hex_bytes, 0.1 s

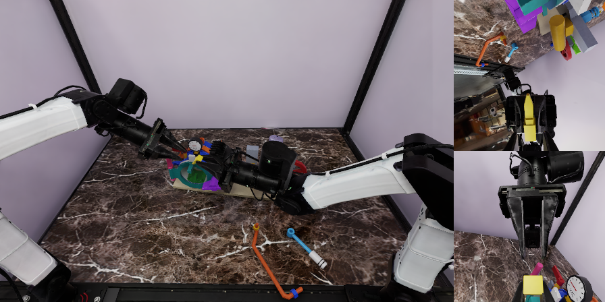R -71 379 411, -94 -7 34, 35 -38 86, 13. L -131 375 436, 84 53 -10, 35 -40 85, 23. Camera 634, -1 65 76, 100 2 0

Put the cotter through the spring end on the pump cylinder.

800800800800800800FFF8057FF804800800800BF5
